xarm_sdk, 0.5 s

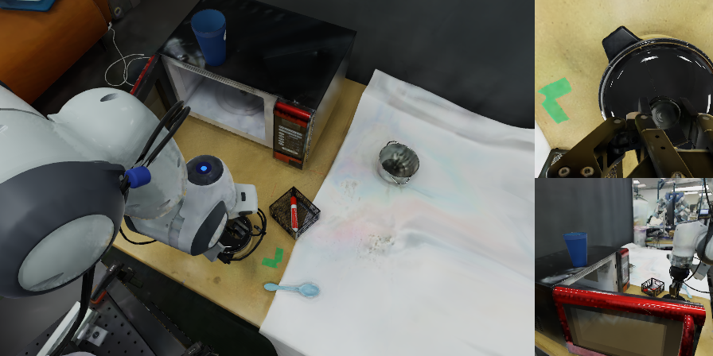R 457 24 88, 4 0 -100, 0 100 0, 31. Camera 288 -253 966, 36 30 -89, 64 -77 0
arm.set_servo_cartesian([456.5, 23.7, 87.9, 179.9, 2.0, 179.9])
arm.set_gripper_position(299)

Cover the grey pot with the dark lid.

arm.set_servo_cartesian([456.1, 23.8, 88.5, 179.8, 1.3, 179.9])
arm.set_gripper_position(683)
